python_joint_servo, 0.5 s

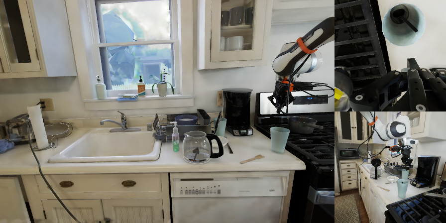R joints -35 -1 7 -125 -5 135 18, 509 -272 225, 13 -13 -98, 65 76 -2, 0. Camera 49 677 453, 85 -47 -23, -49 -87 -4
arm.servo_j([-0.604, -0.017, 0.128, -2.187, -0.091, 2.362, 0.308])
arm.gripper.move(0.000)

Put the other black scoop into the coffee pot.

arm.servo_j([-0.607, -0.010, 0.118, -2.266, 0.056, 2.487, -0.208])
arm.gripper.move(0.015)
